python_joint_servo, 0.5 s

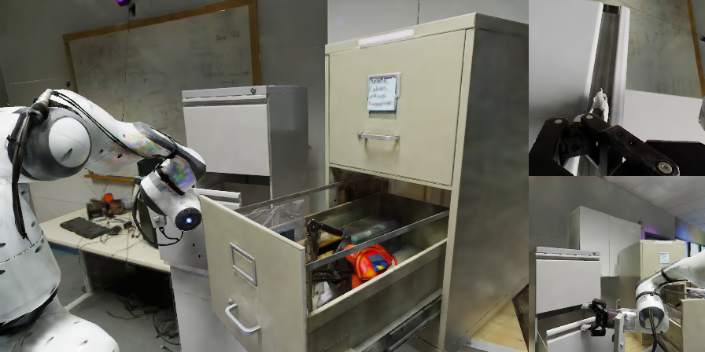R joints 5 -9 14 -136 135 128 -61, 570 312 374, 61 79 7, -15 3 99, 80. Camera -176 -545 642, 81 53 -24, 53 -84 -5
arm.servo_j([0.088, -0.165, 0.237, -2.382, 2.360, 2.230, -1.066])
arm.gripper.move(0.080)

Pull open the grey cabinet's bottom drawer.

arm.servo_j([0.122, -0.428, 0.225, -2.619, 2.437, 2.142, -1.087])
